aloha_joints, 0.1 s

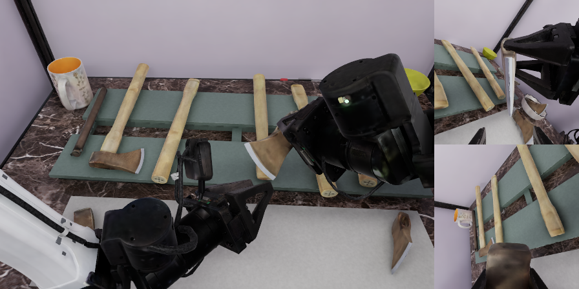R joints 68 83 60 -14 31 83, 255 -66 226, 76 40 -52, -19 -63 -76, 36. L joints -80 102 33 70 -34 -36, 172 -8 185, 70 -71 1, -57 -56 60, 43. Camera -120 30 562, 71 4 -70, 5 -100 -1
[-1.395, 1.789, 0.575, 1.229, -0.600, -0.624, 0.46, 1.189, 1.445, 1.053, -0.252, 0.544, 1.444, 0.39]

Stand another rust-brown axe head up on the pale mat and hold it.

[-1.395, 1.789, 0.575, 1.229, -0.599, -0.624, 0.46, 1.189, 1.448, 1.050, -0.257, 0.538, 1.443, 0.00]
